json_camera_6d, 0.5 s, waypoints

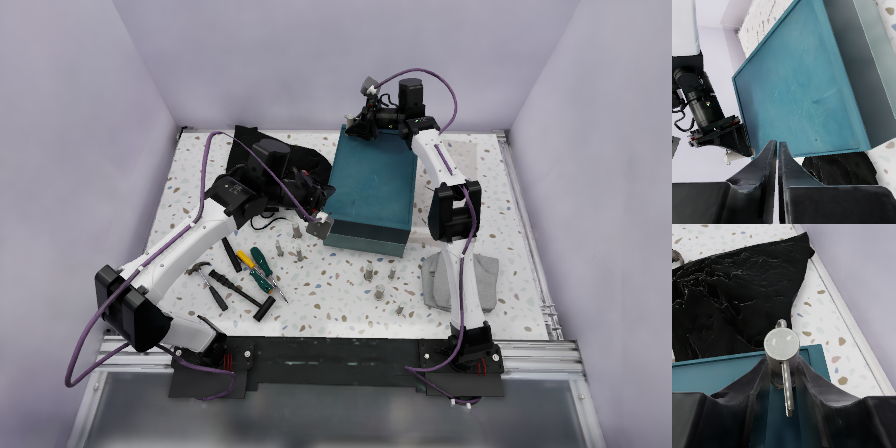R 38 -274 1063, -93 -14 34, 30 -83 48, 19. L -11 -73 845, 85 6 52, -33 83 45, 0. Camera 979, -1 -50 -87
{"right": {"position": [0.038, -0.274, 1.063], "rotation": [-0.214, -0.548, -0.809, 0.295, -0.826, 0.481], "gripper": 0.019}, "left": {"position": [-0.011, -0.073, 0.845], "rotation": [0.406, 0.553, -0.728, -0.332, 0.831, 0.446], "gripper": 0.000}}

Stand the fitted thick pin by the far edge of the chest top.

{"right": {"position": [0.043, -0.274, 1.061], "rotation": [-0.206, -0.550, -0.810, 0.291, -0.824, 0.486], "gripper": 0.000}, "left": {"position": [-0.012, -0.073, 0.845], "rotation": [0.408, 0.553, -0.727, -0.331, 0.831, 0.446], "gripper": 0.000}}
